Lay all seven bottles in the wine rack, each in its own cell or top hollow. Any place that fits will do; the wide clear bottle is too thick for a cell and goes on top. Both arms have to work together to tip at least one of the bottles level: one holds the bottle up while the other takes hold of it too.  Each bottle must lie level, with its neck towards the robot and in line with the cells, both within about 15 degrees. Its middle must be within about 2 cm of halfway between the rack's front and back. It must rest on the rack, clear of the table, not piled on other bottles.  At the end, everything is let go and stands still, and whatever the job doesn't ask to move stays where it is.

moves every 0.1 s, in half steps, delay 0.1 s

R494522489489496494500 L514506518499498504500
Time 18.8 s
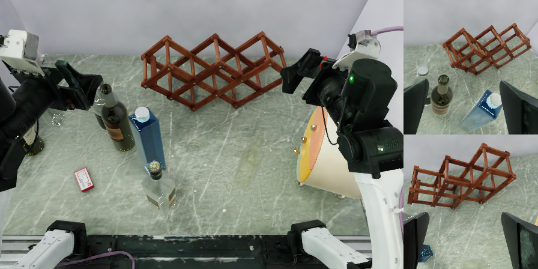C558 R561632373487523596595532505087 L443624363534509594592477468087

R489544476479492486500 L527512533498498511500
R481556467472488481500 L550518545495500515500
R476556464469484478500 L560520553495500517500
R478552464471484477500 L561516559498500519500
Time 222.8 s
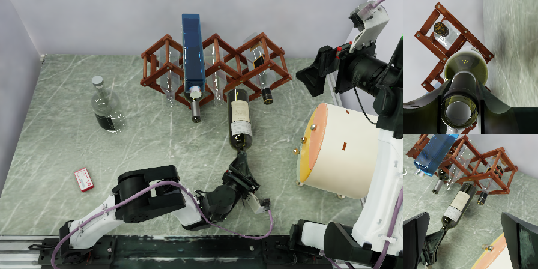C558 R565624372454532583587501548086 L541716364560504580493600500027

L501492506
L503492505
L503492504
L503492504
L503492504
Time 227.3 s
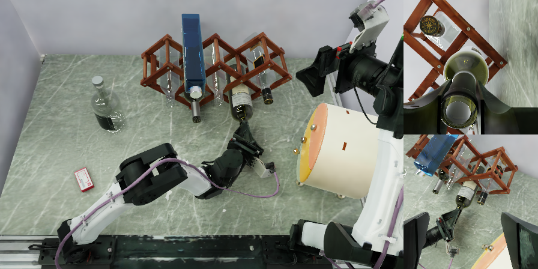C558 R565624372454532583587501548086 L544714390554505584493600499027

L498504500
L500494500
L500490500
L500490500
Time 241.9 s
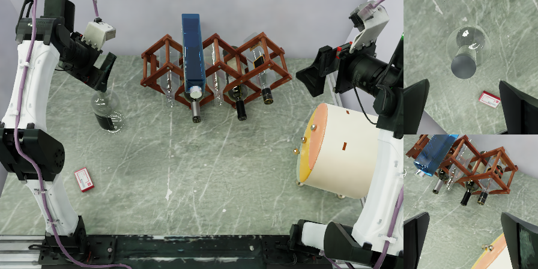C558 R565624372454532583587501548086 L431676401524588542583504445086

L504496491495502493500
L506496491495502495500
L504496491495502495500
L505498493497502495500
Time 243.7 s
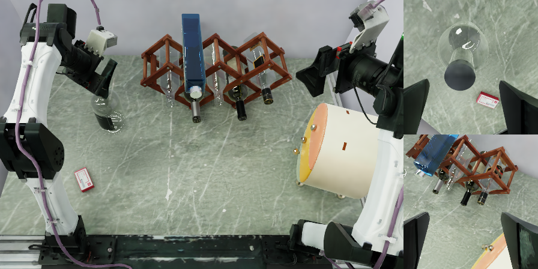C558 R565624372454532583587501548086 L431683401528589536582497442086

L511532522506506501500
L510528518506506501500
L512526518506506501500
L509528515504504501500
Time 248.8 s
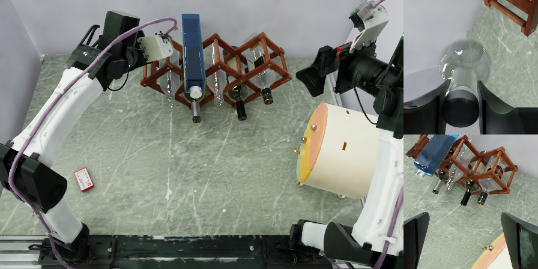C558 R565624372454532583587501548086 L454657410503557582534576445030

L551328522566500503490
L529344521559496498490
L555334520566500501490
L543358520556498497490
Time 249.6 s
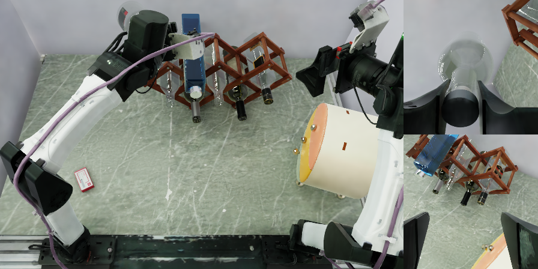C558 R565624372454532583587501548086 L474640411511533594519592465030

L565376518551504492490
L562380516551504492490
L564382514553504489490
L576382513555504491490
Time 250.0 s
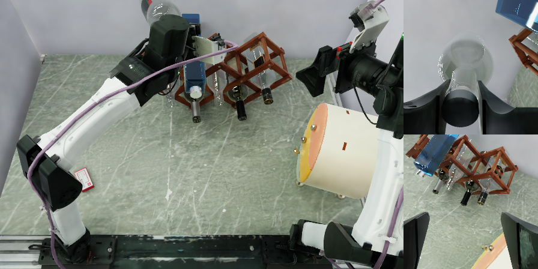C558 R565624372454532583587501548086 L488636413518524595511596474030

L567388509551504488490
L573398508548508486490
L575406507546510487490
L579410509548510486490
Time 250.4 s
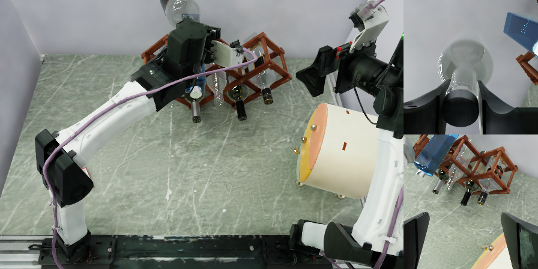C558 R565624372454532583587501548086 L498636414522517596505598482030

L564408505544508485490
L568420503544510485490
L569424498542510484490
L575426499544512483490
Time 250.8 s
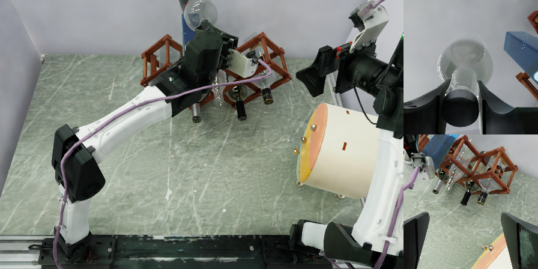C558 R565624372454532583587501548086 L510639416528511595498599489030

L563426498539510482490
L564442495535510483490
L564450493533510483490
L566456493535510483490
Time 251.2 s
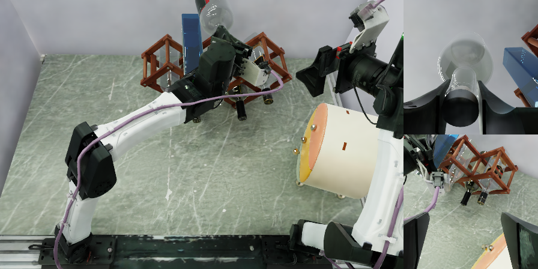C558 R565624372454532583587501548086 L520644416532507594494600494030

L553448491533508481490
L555460489531508484490
L554470485527508484490
L552476485527508484490
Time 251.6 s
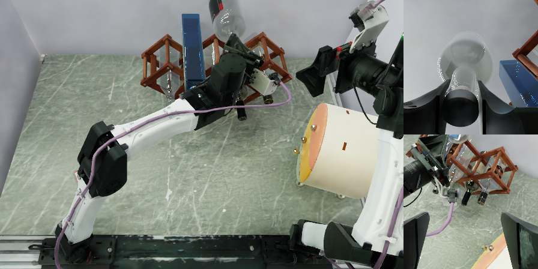C558 R565624372454532583587501548086 L529650416535505593491600498030

L548482486525508485490
L544484487522508487490
L537480491520506486490
L529470492520506486490
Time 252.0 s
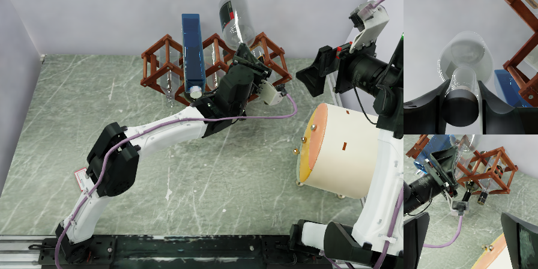C558 R565624372454532583587501548086 L536657414538505592487599500030

L523460491521506484490
L519452492521506482490
L519448492520506480490
L521448492520506480490
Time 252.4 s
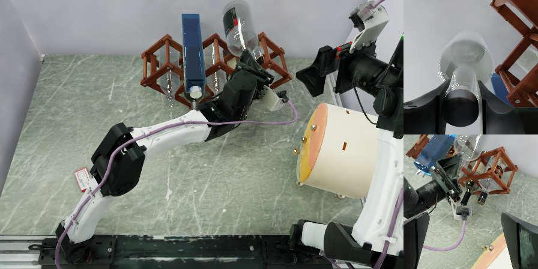C558 R565624372454532583587501548086 L538662414539506592485599500030

L523452491519506482490
L525456491519506482490
L523452491519506482490
L519446492519506482490
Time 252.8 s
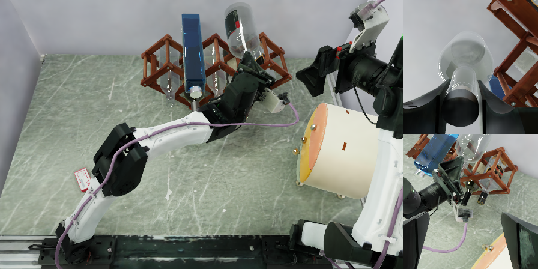C558 R565624372454532583587501548086 L539664413539507592484599500030

L515438493520506480490
L511432494520504480490
L511432494520504478490
L509432494520504478490
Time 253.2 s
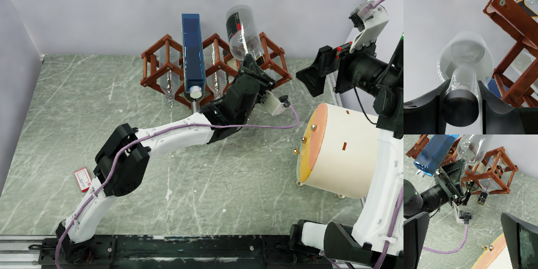C558 R565624372454532583587501548086 L540665413540507591483599499030

L509434494520504478490
L509438494518504480490
L505444497515504481490
L504454499511502484490
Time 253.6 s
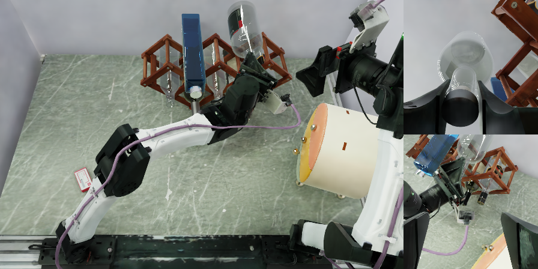C558 R565624372454532583587501548086 L541662413540502591486599504030

L502462500509502486490
L500468500508502488490
L498476500506502491490
L500482500505502493490
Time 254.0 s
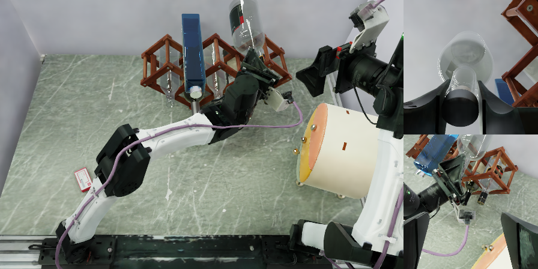C558 R565624372454532583587501548086 L541659413541498591489599507030

L498484500503500493490
L498484500503500493490
L496484501503500493490
L496488501503500495490
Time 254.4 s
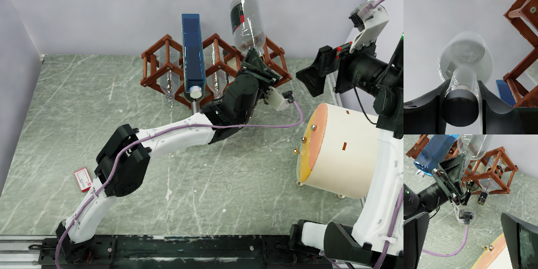C558 R565624372454532583587501548086 L542658413541497591490599507030

L498492500
L498492500
L496492501
L496492501
L498492500
L498492498
L498492498
L498492498
L498492498
L500492498
L498512500
L496530503503498495490
L497552505503498495490
L497576507
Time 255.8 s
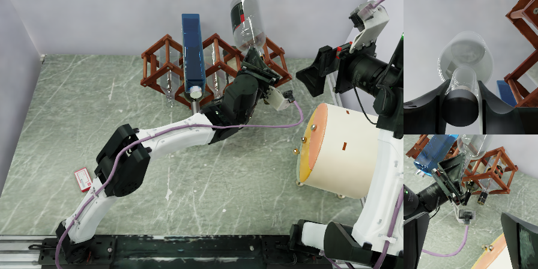C558 R565624372454532583587501548086 L542658412542496591492599508030

L500590508502496500490
L500594510
L500580510
L495570507
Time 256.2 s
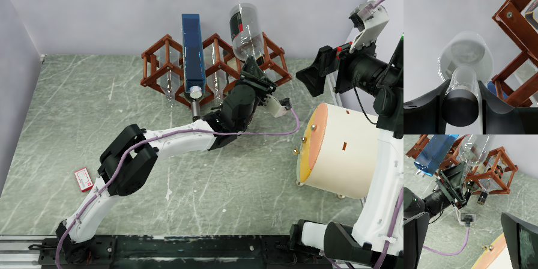C558 R565624372454532583587501548086 L542668413542495591493599509030

L493552505
L491540506505496497490
L491536506505496497490
L491540506504496499490
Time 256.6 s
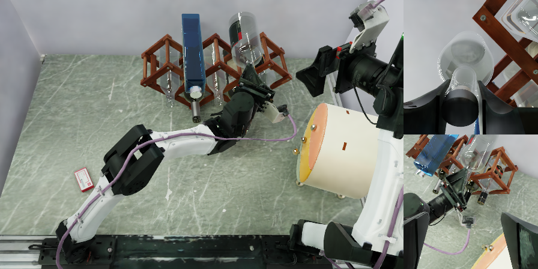C558 R565624372454532583587501548086 L542674413542496591492599508030

L491540506
L491544506
L491546506
L491548506
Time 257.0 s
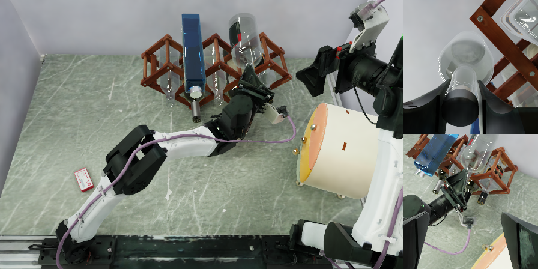C558 R565624372454532583587501548086 L542675413541493591494599510030

L491546506
L491540506
L491536506
L491530506
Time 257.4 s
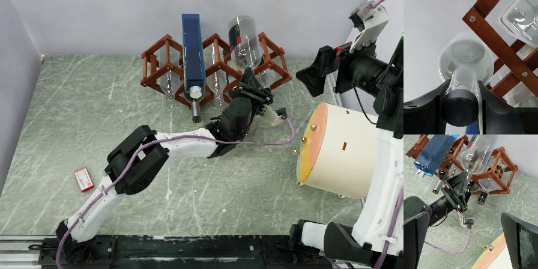C558 R565624372454532583587501548086 L542678413541493591494599510030

L489528506
L489530506
L491528506
L491520506
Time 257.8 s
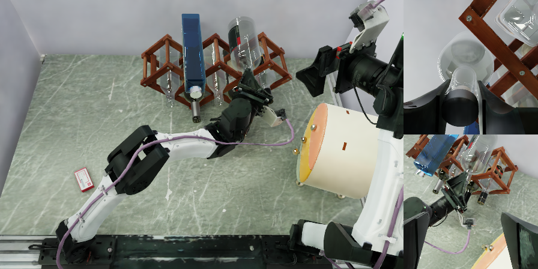C558 R565624372454532583587501548086 L542679413541494591493599510030

L495508503
hold
hold
hold
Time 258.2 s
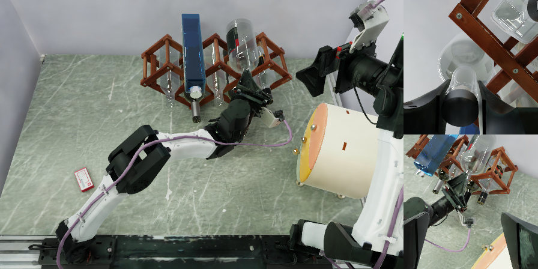C558 R565624372454532583587501548086 L541681414541494591492599510030

L500500500
L498502500
hold
L498502502
L498504502
L499504504
L499506504498498498490
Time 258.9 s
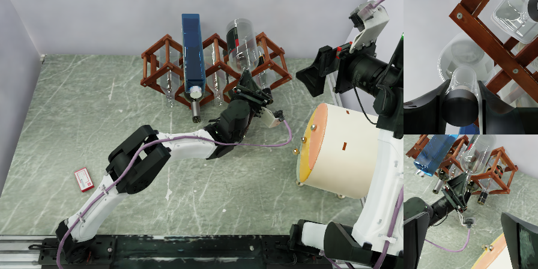C558 R565624372454532583587501548086 L541681414541494591492599510030

L497506505
L497506507
L497508507
L497508507
L495508507
L496508509
L496510509
L496516509494496499490
L496522509494496501490
L496528509493496504490
L496534509491496504490
L496540509489496506490
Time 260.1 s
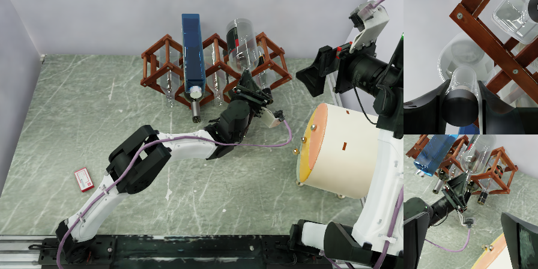C558 R565624372454532583587501548086 L541681414541493591493599511030

L496542509489496506490
L496540509489496506527
L496540509489496506527
L496540509489496506525
L500556510484498511500
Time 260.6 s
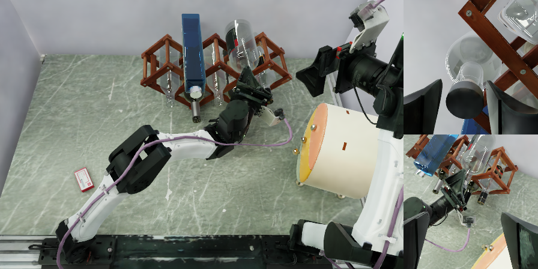C558 R565624372454532583587501548086 L541678414540489591496599514054

L502568510480498514500
L502566510480498514500
L504566509481498516500
L506564509481500516500
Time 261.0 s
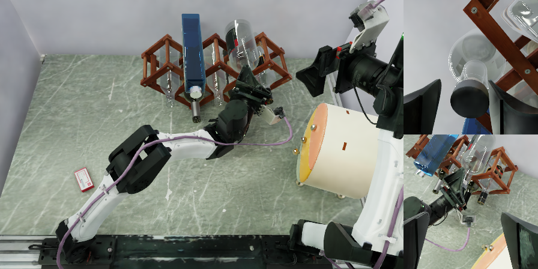C558 R565624372454532583587501548086 L540678414538488592497599514055

L509562506483502518500
L511554502485502517500
L508540500489502515500
L506526499492502512500
